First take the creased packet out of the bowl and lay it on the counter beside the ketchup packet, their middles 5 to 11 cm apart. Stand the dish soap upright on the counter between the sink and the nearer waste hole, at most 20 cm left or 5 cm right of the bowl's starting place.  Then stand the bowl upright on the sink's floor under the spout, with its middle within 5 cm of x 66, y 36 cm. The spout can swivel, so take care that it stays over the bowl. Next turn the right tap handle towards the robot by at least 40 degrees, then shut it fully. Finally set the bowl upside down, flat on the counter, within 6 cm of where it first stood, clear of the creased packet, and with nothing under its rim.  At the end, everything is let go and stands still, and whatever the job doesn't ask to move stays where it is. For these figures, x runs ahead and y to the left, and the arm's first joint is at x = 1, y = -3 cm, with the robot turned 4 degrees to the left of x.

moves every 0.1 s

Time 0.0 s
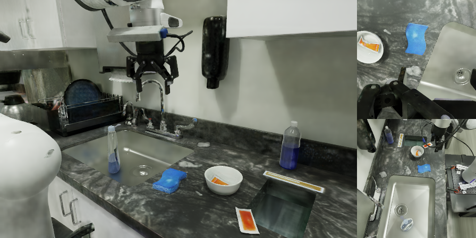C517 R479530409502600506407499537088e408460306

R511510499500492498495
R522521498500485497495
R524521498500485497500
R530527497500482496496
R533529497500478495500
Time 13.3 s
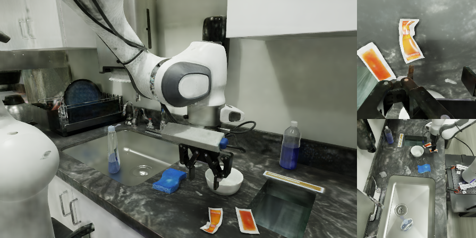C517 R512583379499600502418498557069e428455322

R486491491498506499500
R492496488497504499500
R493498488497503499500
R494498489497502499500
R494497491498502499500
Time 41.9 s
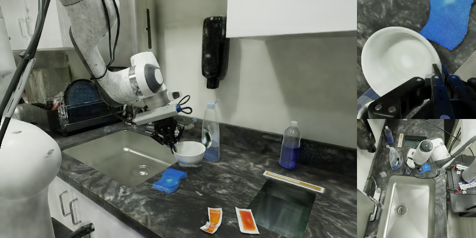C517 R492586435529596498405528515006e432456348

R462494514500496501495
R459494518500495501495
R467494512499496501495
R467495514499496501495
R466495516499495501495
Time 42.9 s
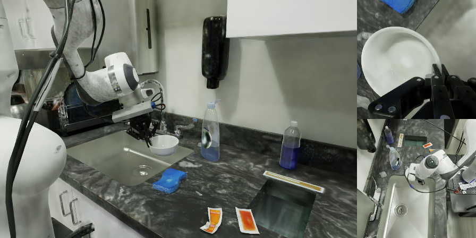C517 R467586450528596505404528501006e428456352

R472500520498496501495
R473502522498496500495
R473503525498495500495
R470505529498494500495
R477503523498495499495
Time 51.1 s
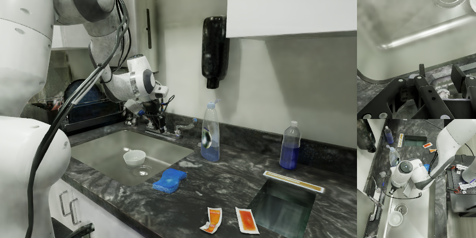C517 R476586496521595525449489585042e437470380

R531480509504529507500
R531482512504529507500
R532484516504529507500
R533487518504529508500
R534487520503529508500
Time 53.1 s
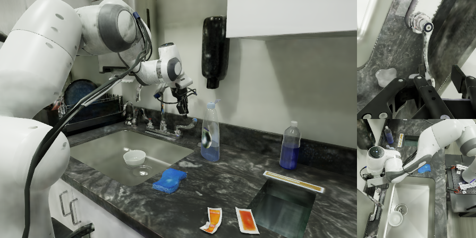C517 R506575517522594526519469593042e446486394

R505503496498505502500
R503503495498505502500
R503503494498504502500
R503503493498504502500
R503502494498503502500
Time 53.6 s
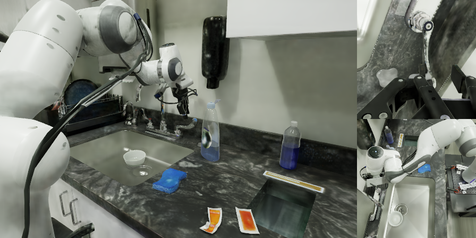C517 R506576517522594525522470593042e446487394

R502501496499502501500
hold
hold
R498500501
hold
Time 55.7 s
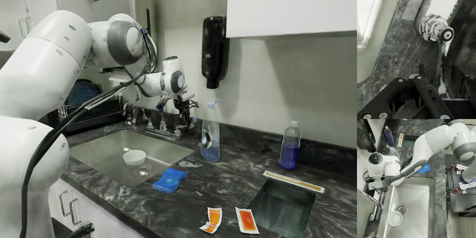C517 R507591517520596522524474594042e449494398

R503508505502498498500
R503507505502498498500
R503505505502498498500
R503502505502498498500
R503500505502498498500
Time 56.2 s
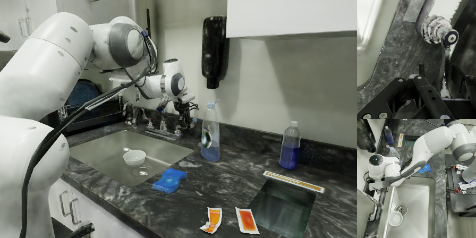C517 R507593517520596521523474594042e449496399

R503499505502498498500
R503499504502498498500
R503500504502498498500
R502500503502498498500
R502501501
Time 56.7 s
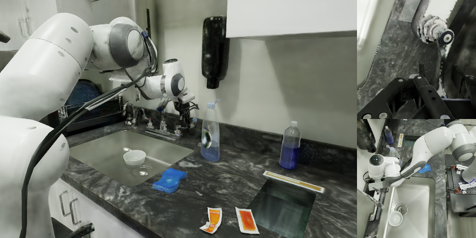C517 R508593518521595523523472593042e449496399

hold
R501500498
R500500497
R500499497
R499500497
R499499497
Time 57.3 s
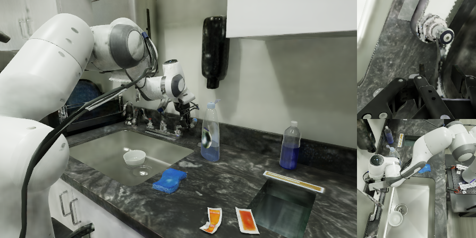C517 R508593519521595524521471593042e449496399

R499499497
R499498498
R500498498500500500460
R500497498500500500460
R499498498500500500461
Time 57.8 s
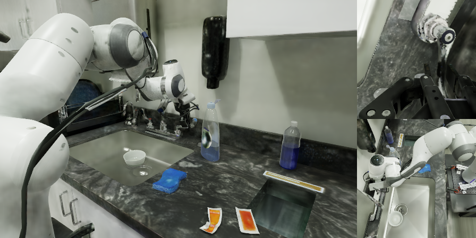C517 R508593518521595524521471593024e449496399

R499498498500500500472
R499499499500500500482
R499500498499501500489
R499500498499501500489
R499500498499501500490
R499500498
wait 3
R498500495499509500490
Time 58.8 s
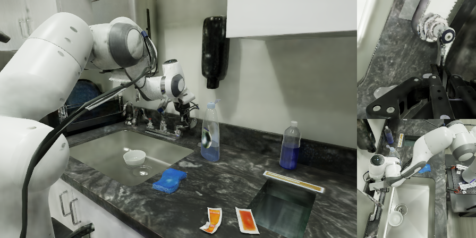C517 R508593518522595524521471593011e448495399

R497500492499517500490
R495500489499523500490
R494500488500526500490
R493500488500527501490
R493500489500527501490
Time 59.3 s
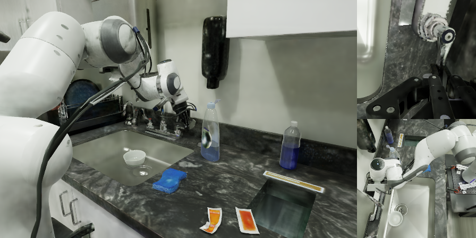C517 R507593514528595517546471584011e444494400

R492500489500528501490
R491500490500528500490
R493500493500520500490
R494500494499518500490
R493500495499519500490
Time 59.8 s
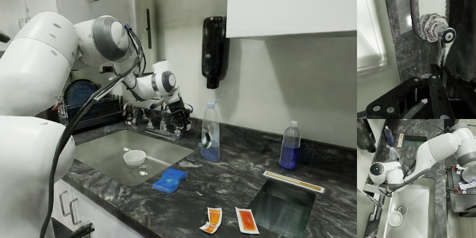C517 R504593511531594509568471567011e439494401

R494500495499517500490
R494500496498518500490
R493500496498520501490
R494500497498518501490
R496500498498512501490
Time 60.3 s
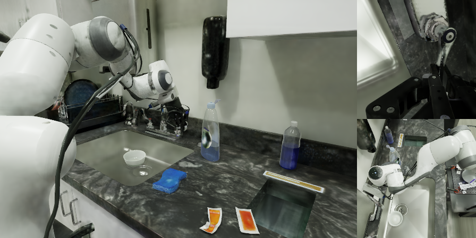C517 R502593509533594503581470550011e436495402

R498500499498507501490
R500500500498504501490
R500500501498503501490
R500500501498502501490
R501500501498502501490
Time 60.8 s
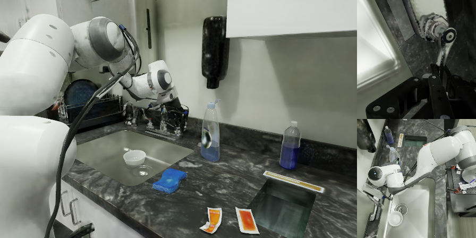C517 R501593509533594502583470547011e436495402

R504500503498494501490
R506500505498487501490
R509500507498479501490
R512500509498475501490
R512500511499472501490
R512500512500471502490
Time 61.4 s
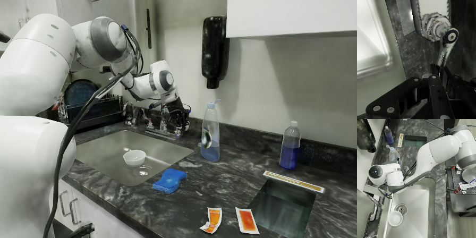C517 R504593510533594506570472565011e438495402

R511500513501471502490
R510500514501471501490
R509500515502470501490
R508500515502470501490
R507500516502470501490
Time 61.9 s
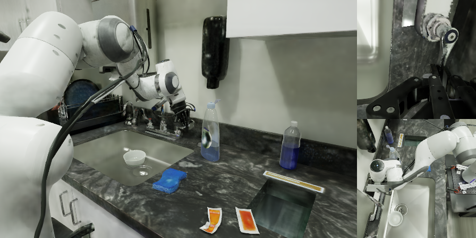C517 R507593514528595515546473584011e443494400

R506500516502471501490
R505500516501473501490
R504500516501474501490
R503500514501479501490
R502500515501485501490
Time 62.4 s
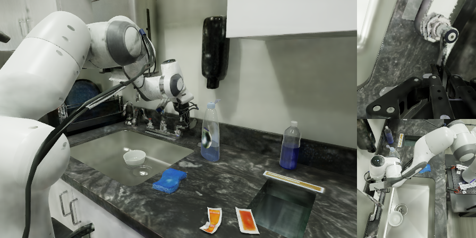C517 R508593517523595523523472593011e448495399

R502500515501490501490
R502500515501493501490
R502500515501494501514
R501500514501494501510
R501500514501495501510
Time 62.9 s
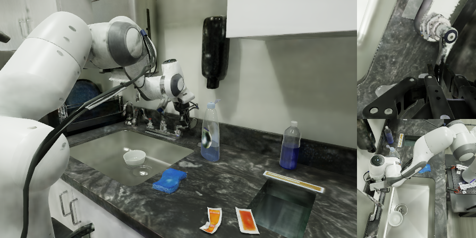C517 R508592518522595523519472594020e449495399

R502501513501496502500
R502502512501497502500
R503502512502498502500
R504500512
R503498510
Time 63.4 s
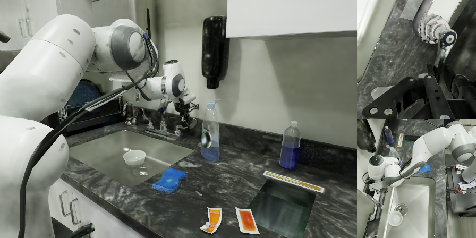C517 R508594519520595523517473595021e450497399

R501496508
R500495507
R500495506
R500495505
R500495505
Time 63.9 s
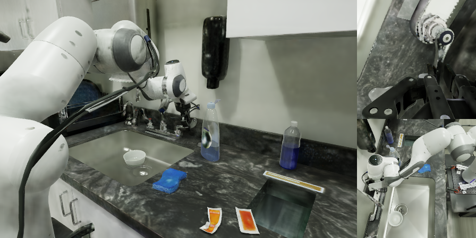C517 R509594520520595524517473595021e450498400

R499495504
R499496504
R499496503
R499496503
R499496503
R499497502
R499497502
R499497502
R499497502
R499497502
R499497502
R499497502
R499497502
R499497502
R498496497501503499509
R497495492501506499509
R490474485500505499508
R483455474498504498500
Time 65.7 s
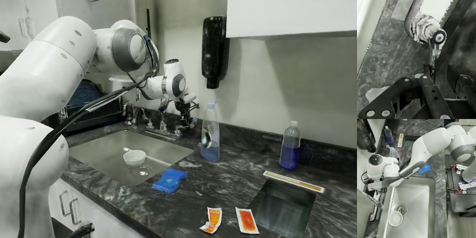C517 R508592521520595526518471594030e449497399

R472452466495499495508
R464455459492495492507
R462471451489494490507
R461494441486492488506
R462508436484492487506
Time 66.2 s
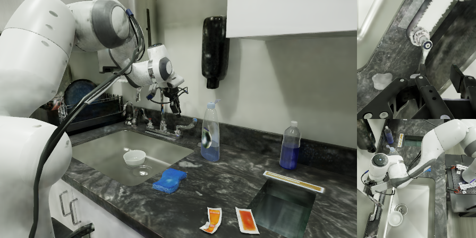C517 R495575518527593526504472596042e441483393

R469513439485493488505
R467515445487492487500
R466516449488491486500
R470516454490492487500
R468520461491491487500
